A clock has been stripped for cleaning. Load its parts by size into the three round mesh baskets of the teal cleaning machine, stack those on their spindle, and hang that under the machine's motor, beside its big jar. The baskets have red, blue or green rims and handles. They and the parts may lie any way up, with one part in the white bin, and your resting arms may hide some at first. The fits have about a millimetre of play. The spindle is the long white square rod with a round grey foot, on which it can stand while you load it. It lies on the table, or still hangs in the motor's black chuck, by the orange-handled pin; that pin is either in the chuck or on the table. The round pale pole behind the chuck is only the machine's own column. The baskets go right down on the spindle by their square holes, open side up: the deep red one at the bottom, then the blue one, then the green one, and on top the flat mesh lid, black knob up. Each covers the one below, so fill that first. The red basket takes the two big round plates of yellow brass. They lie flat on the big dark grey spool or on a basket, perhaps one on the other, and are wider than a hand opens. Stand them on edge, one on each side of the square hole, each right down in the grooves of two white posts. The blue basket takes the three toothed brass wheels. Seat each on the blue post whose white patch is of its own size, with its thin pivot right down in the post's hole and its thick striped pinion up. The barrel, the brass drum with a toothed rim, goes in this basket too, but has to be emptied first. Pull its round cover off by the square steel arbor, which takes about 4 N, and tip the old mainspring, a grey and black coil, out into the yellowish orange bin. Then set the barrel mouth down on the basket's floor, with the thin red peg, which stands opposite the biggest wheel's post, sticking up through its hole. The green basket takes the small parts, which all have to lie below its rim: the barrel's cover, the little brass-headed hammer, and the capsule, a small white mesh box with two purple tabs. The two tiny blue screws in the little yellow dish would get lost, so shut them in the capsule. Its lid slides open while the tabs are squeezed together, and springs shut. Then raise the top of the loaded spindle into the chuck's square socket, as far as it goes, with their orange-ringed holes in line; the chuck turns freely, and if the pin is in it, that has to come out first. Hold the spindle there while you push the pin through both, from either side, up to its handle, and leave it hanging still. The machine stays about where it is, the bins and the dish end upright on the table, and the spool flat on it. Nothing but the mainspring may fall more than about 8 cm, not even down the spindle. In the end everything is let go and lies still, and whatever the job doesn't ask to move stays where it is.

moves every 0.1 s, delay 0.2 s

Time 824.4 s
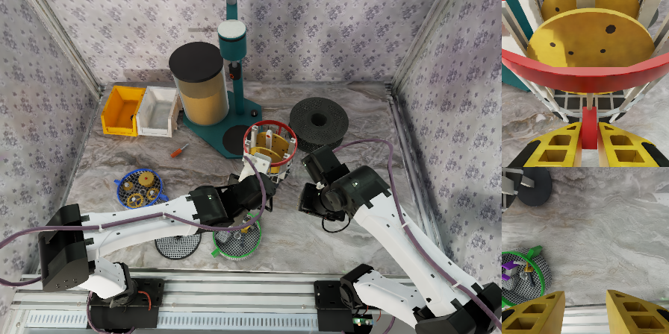C562 R533681317485597521596520479031 L500681338530561573592501462009

L507544503502499496492
L506545503502499497492
L504542502501499498492
L502540501501499498492
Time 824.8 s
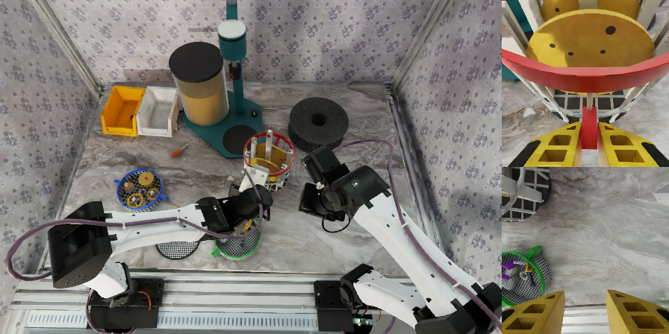C562 R533681317485597521596520479031 L500696338529561573592502462009

L502526501502498497492
L503515502502498496492
L504506502502499496492
L502505501502499497492
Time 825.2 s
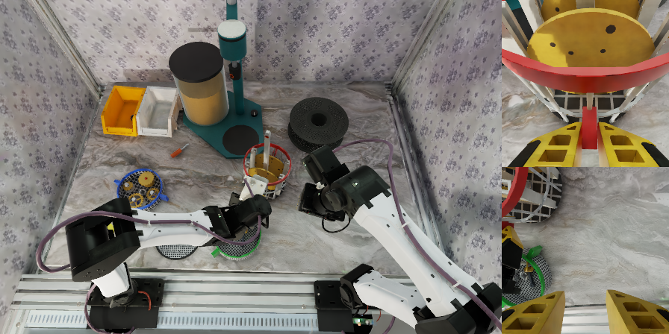C562 R533681317485597521596520479031 L499706338529562573592502462009

L502505501
L502505501
L502504501
L502504501
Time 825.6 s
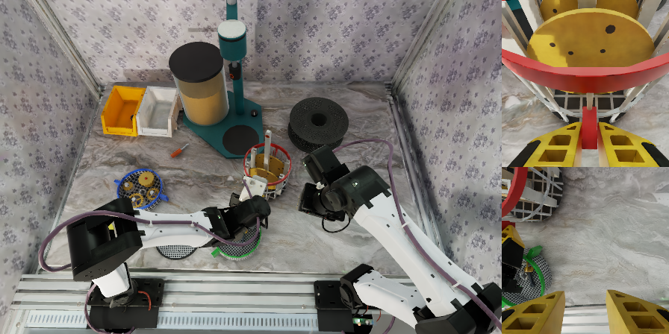C562 R533681317485597521596520479031 L500706338530561573592501462009

L501504501
L500503500
hold
L498501500
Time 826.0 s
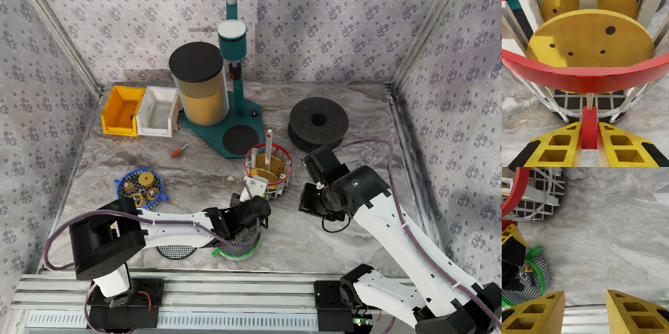C562 R533681317485597521596520479031 L500707338531560574592500462009

L498501500
hold
L498501500
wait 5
L499501500500499501514
L499501500500500501514
L499501500499500501512
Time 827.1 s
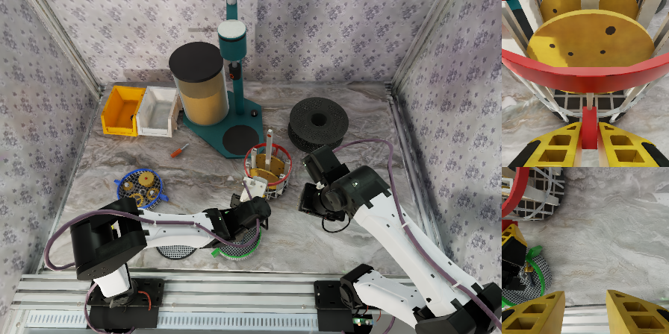C562 R533681317485597521596520479031 L500707338530559575593500463010

L499506497497501502500
L498507496497502503500
L499507496497502503500
L499507496497502503500
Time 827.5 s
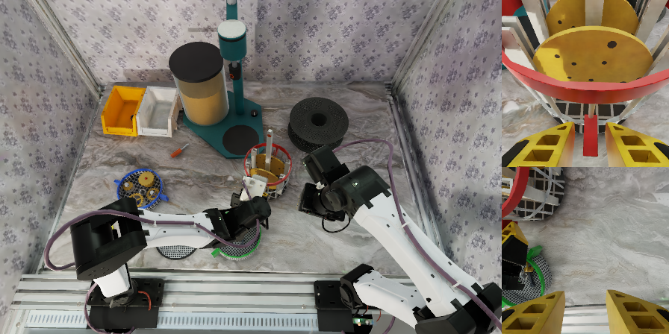C562 R533681317485597521596520479031 L500706339530557577593499464022

L499507496497502503500
L499506496497502503500
L500505497497502502500
L501503498
L502501499
hold
